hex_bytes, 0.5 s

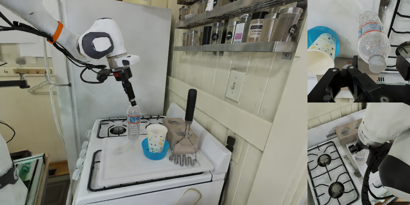R -86 230 667, 29 95 10, -31 -1 95, 62. Camera 493, 2 32 95, 100 -6 0

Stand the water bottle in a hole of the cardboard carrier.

8017FF8097FB817807E3F
